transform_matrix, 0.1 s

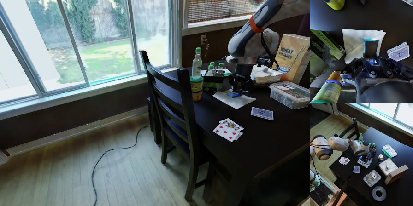R 568 -309 55, -3 3 -100, -100 -8 3, 39. Camera 103 396 492, 77 -33 -55, -44 -90 -7
matrix: 0.084 -0.996 -0.027 0.568 -0.996 -0.085 0.026 -0.309 -0.028 0.025 -0.999 0.055; gripper: 0.039

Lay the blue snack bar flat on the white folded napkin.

matrix: 0.109 -0.994 -0.011 0.586 -0.994 -0.109 0.011 -0.317 -0.012 0.010 -1.000 0.040; gripper: 0.018
